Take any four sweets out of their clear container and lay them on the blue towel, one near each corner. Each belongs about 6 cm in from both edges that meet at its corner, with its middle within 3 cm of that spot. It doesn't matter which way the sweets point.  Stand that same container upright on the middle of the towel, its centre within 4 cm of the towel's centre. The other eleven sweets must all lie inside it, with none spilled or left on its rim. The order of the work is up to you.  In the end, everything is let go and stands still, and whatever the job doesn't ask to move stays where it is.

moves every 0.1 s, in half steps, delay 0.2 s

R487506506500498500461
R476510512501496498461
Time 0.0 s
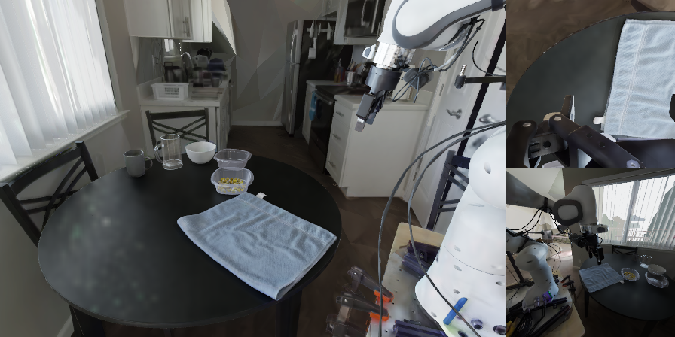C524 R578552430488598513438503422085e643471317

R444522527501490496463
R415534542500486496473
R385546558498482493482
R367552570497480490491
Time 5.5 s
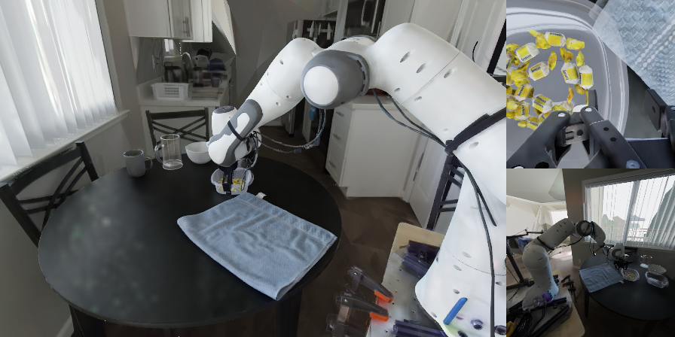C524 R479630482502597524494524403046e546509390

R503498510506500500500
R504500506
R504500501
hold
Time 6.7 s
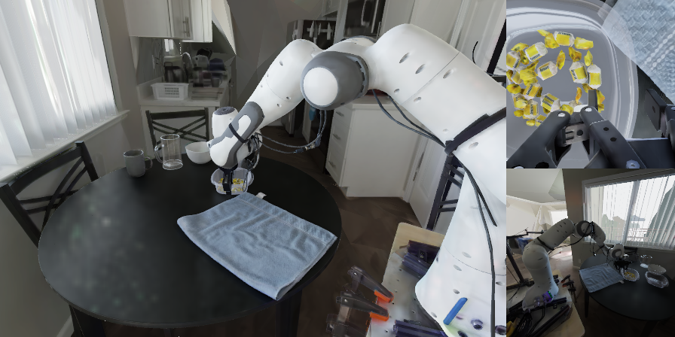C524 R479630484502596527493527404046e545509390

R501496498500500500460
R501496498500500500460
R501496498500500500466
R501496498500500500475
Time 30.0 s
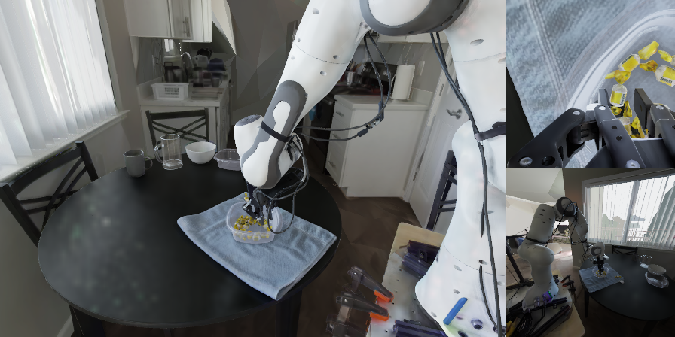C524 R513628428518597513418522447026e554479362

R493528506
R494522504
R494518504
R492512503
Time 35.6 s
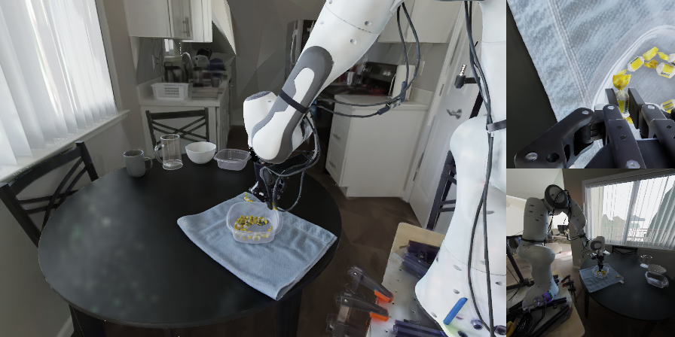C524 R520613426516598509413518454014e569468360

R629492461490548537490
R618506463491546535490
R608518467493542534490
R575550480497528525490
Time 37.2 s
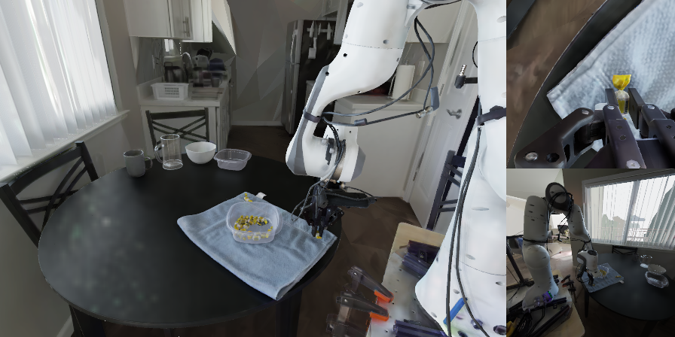C524 R552631416492600497401492491014e572469369

R506510513
R503508508
R501504503
hold
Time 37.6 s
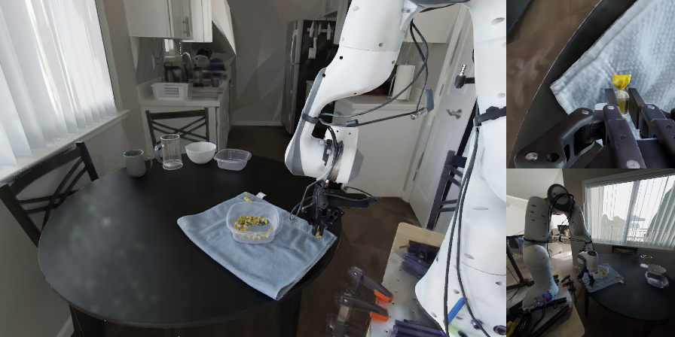C524 R553633418492600499401492491014e571470370

hold
R499496497
R499496497
R499496497
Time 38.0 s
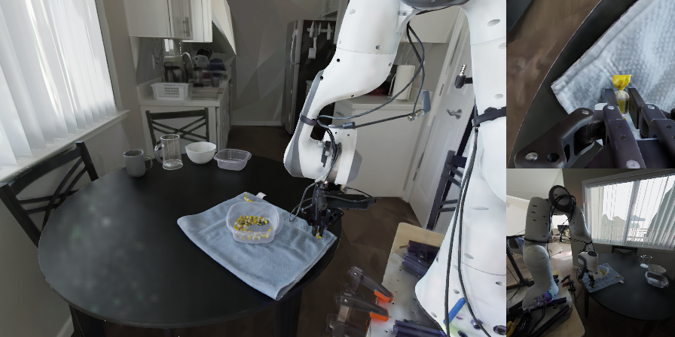C524 R553633419493600500401493490014e570470371

R499496497
R499496497
R499496497
R499496497
R499476497500500500522
R499456497500500500522
R490414498500502500521
R480378490497502501513
R445374481496516511505e655432440
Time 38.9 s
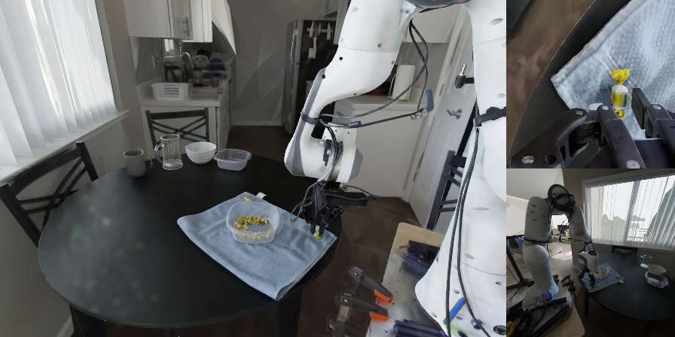C524 R552631421494600501401494489027e572469369

R416382473494528521500e643444453
R390412474493538528500
R376446481493542528500
R370478487495544524500
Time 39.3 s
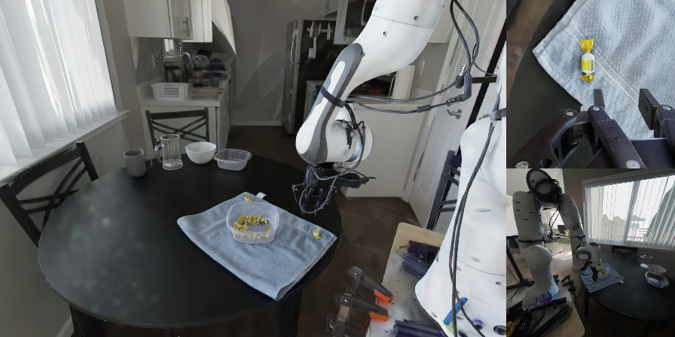C524 R544615424489599504401489496035e585462363

R359498498496544520500
R363510509500542517500
R372518519501538513500
R395524521501532509500
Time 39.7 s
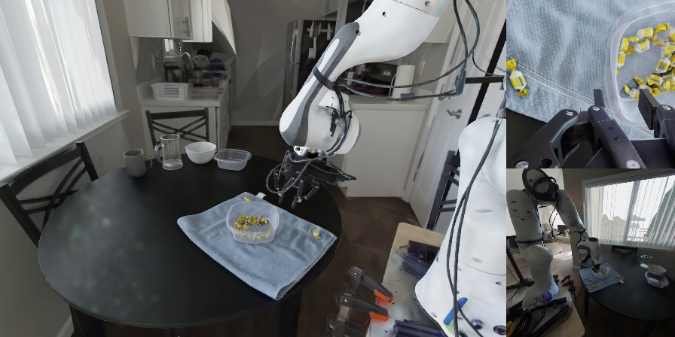C524 R524607422474596507405473517035e586461360

R412524521500526506500
R437522518500520504500
R455518517499516502500e446524496
R472516511500512500500e459518495
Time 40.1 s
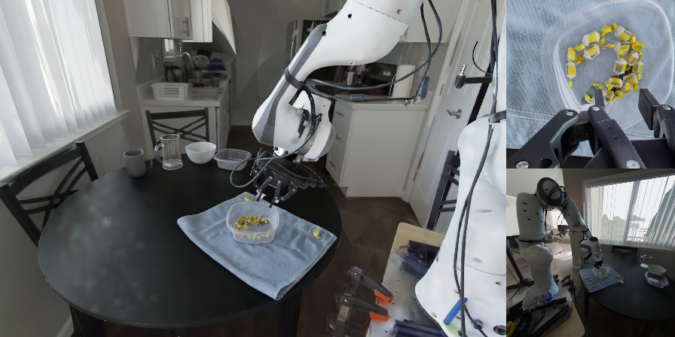C524 R509608423468594511411466531035e577464360

R484514509501508498500
R491514505
R495512507
R495512507
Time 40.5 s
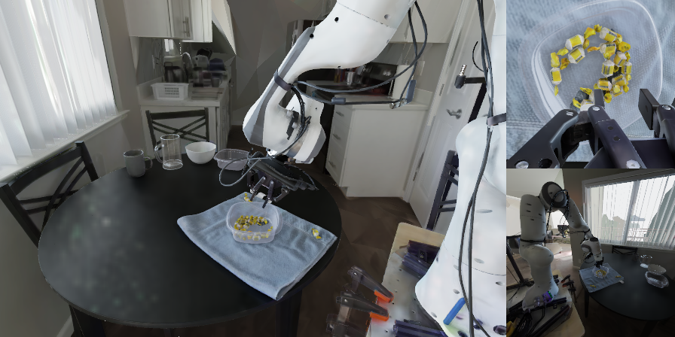C524 R505608424467594513413465534035e573466359

R495512507
R496512505
R497510501
R497506501
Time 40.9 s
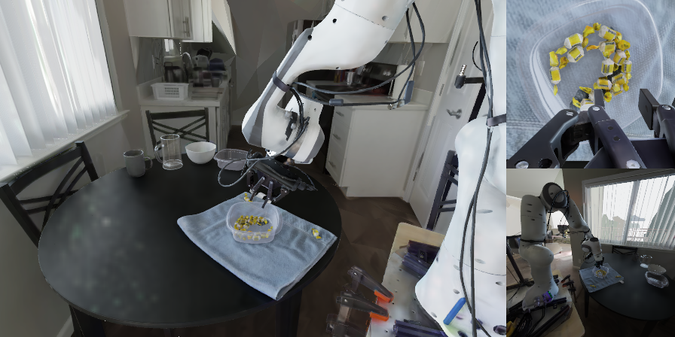C524 R505609425468594514413465535035e572466359

hold
hold
hold
R503496499
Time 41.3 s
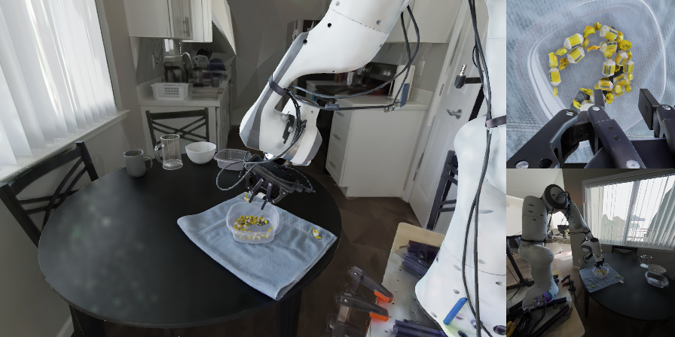C524 R504610425469594514413466536035e570467359

R501496496
R501496496
R501496496
R501496496
R501496496
R499508497499508502489
R496518499499516502489
R487544501500526500491
R477570508501530498500
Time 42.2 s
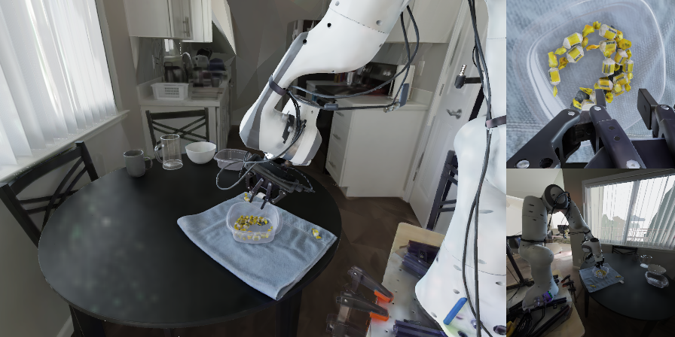C524 R504610425469594514414466538029e569468359

R470594516501524498500
R468612526501514496500
R473604530501506496500
R478588534
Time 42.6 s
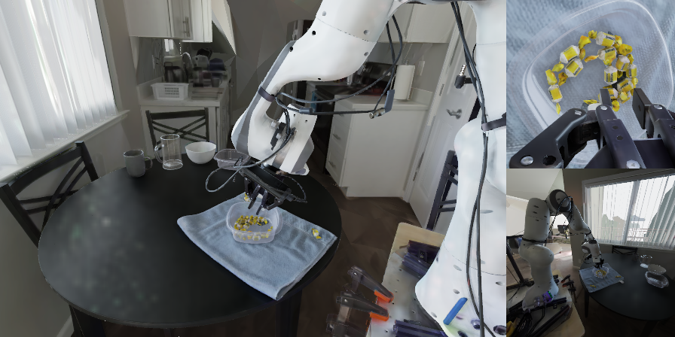C524 R502616423469594517420465549024e563471359

R481568531
R482552523
R483540517
R484536513
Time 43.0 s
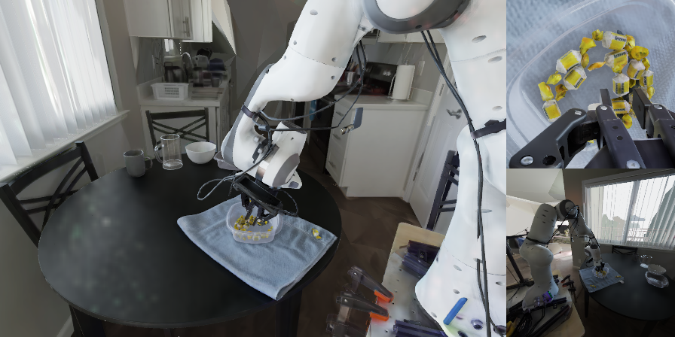C524 R500627426471594518421466551024e554480363

R487530510
R493524508
R495520507
R496516505
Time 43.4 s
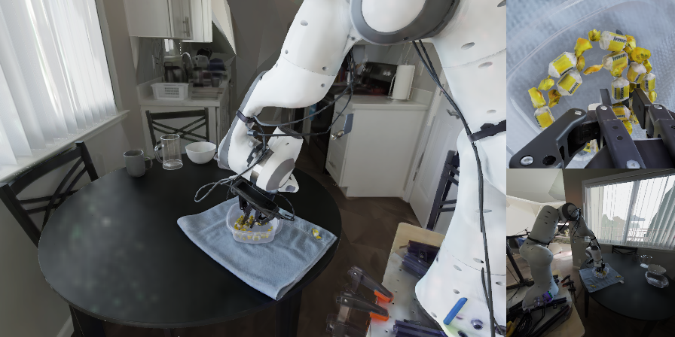C524 R498631428471594519421466551024e551483364

R496514505
R497514503
R499512504
R499510504
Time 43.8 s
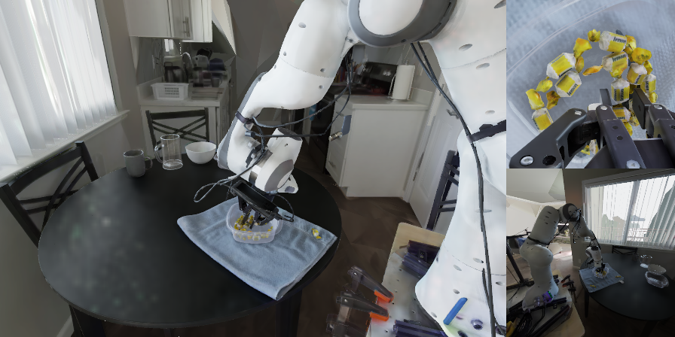C524 R498631428471594518421466550024e550483364

R499506502
hold
hold
hold
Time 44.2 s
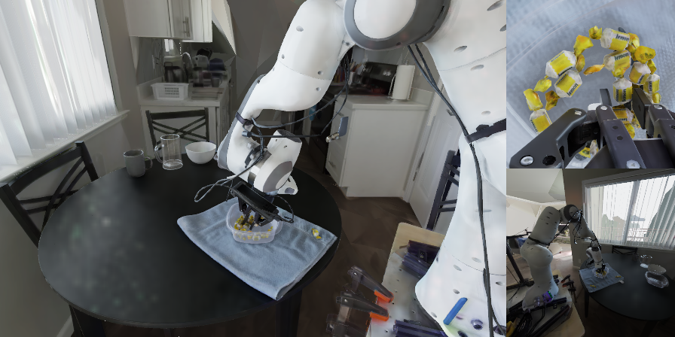C524 R498633429471594518421466550024e550485366

hold
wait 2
R501498498500500500476
R501500498500500500476
R501500498500500500479
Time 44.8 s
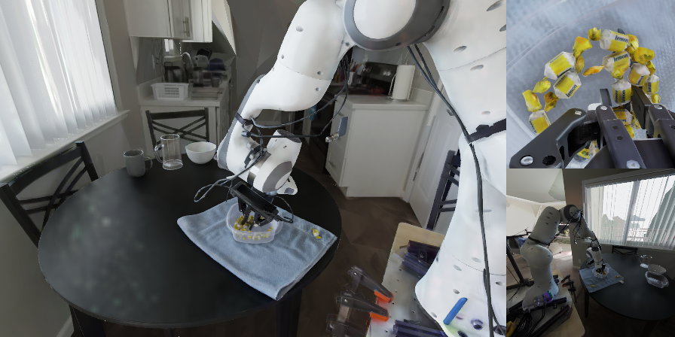C524 R497633429471594518421466550023e549485366

R501498498500500500485
R501498498500500500485
R501498498500500500485
hold
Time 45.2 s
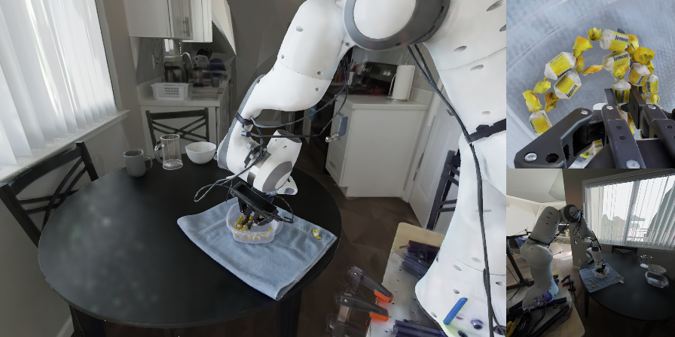C524 R497633429471594518421466550015e549485366

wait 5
R506482496
R512462492
R517432490
R523402485
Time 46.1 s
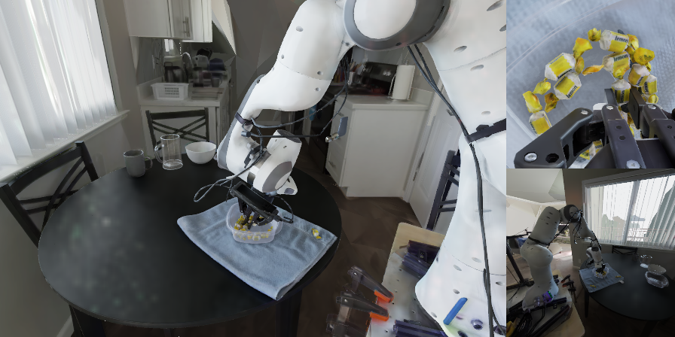C524 R497633428471594518421466550015e550484365

R525388486
R526386482
R524406482
R523430481
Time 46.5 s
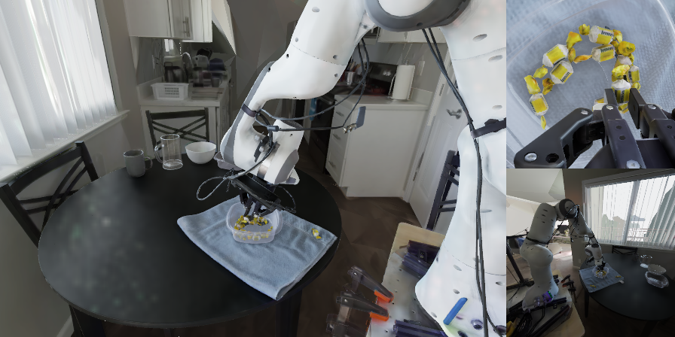C524 R498623428471594518420466549015e556478363

R520458482
R516478487
R513490490
R509494495
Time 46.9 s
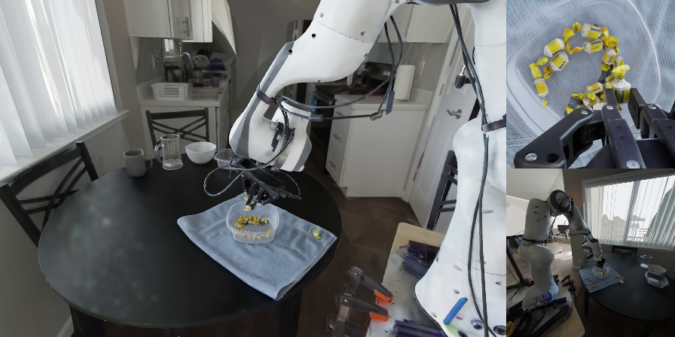C524 R500613427470594519421465549015e564471359

R506494496
R503494497
R501494496
R501494496
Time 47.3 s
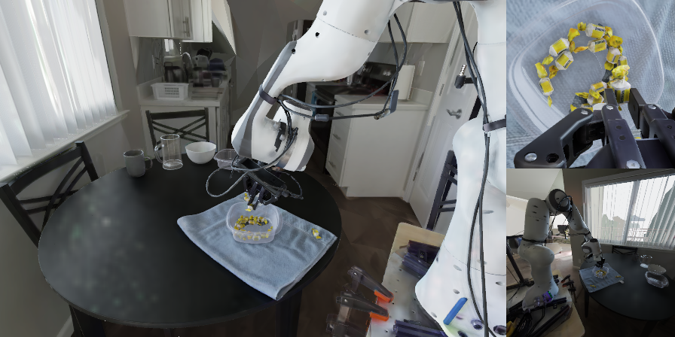C524 R501613426471594519420465550015e565470358

R501494498
hold
hold
hold
